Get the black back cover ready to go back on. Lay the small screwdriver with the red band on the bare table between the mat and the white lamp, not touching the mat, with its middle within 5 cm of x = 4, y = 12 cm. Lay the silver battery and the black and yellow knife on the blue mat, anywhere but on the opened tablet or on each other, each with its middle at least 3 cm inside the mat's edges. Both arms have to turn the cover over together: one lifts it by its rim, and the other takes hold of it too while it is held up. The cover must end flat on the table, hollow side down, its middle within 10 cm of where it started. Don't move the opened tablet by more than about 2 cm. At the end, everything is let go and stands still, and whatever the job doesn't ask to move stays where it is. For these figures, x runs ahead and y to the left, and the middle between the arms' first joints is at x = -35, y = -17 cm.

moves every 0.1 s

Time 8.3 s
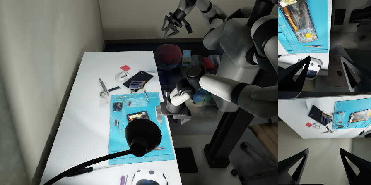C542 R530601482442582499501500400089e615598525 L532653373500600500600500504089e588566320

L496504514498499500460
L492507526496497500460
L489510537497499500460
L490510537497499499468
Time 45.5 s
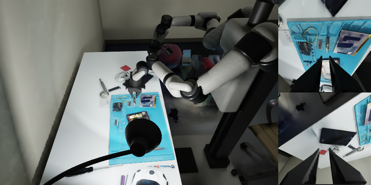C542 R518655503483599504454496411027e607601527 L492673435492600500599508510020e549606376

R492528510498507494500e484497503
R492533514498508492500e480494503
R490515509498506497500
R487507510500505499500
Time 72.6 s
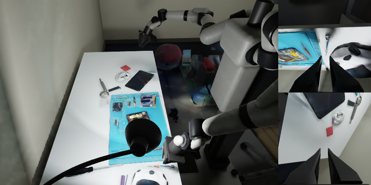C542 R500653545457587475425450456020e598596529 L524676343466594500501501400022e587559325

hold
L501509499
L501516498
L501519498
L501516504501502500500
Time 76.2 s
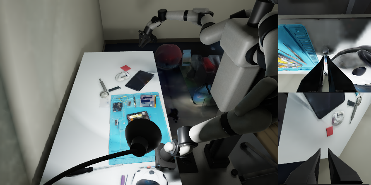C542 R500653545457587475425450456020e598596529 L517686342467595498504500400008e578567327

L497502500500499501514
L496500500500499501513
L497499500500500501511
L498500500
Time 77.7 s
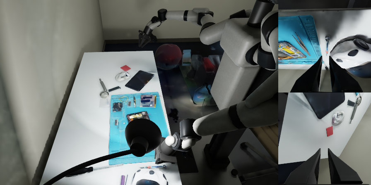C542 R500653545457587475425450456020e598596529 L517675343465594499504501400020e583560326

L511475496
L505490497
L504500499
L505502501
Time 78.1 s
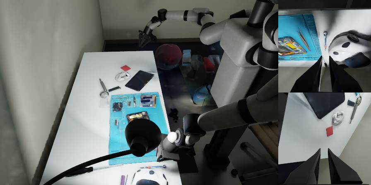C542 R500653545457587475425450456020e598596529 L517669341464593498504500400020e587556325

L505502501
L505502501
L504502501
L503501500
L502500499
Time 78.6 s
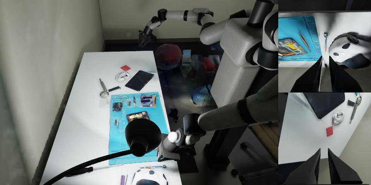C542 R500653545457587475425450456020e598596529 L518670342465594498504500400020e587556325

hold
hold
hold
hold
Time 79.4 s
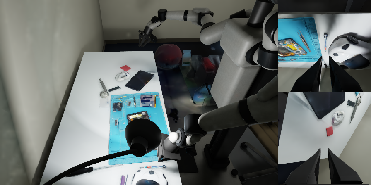C542 R500653545457587475425450456020e598596529 L518670342465594498504500400020e587556325

hold
hold
hold
hold
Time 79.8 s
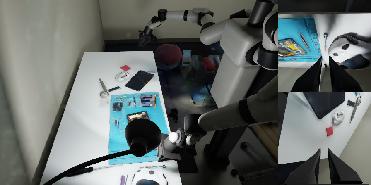C542 R500653545457587475425450456020e598596529 L519670342465594498504500400020e587556325

done
